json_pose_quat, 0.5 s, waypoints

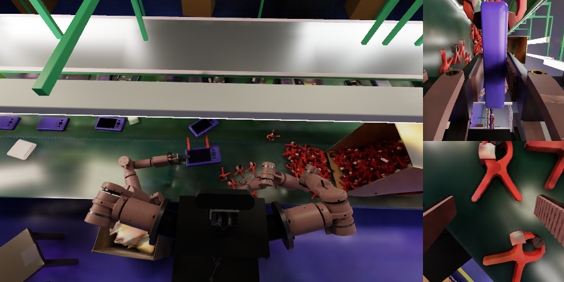R 217 -129 46, 20 24 -95, 78 -63 0, 80. L 348 183 168, 17 -98 0, 1 1 100, 22. Camera -129 31 1253, 48 1 -88, 3 -100 0
{"right": {"position": [0.217, -0.129, 0.046], "rotation": [0.068, -0.892, -0.424, -0.143], "gripper": 0.080}, "left": {"position": [0.348, 0.183, 0.168], "rotation": [0.706, 0.703, 0.066, 0.058], "gripper": 0.022}}

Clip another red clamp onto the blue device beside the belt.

{"right": {"position": [0.225, -0.123, 0.016], "rotation": [0.068, -0.892, -0.425, -0.140], "gripper": 0.081}, "left": {"position": [0.348, 0.183, 0.169], "gripper": 0.000}}
